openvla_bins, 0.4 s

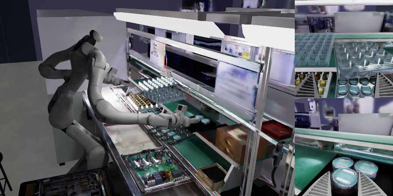R 305 138 1700, 64 3 77, 74 24 -63, 52. L -141 -115 2161, 87 20 46, 38 32 -87, 119. Camera 937, 0 -94 -34

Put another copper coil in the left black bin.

127 127 127 129 127 129 137 128 128 128 128 128 128 253
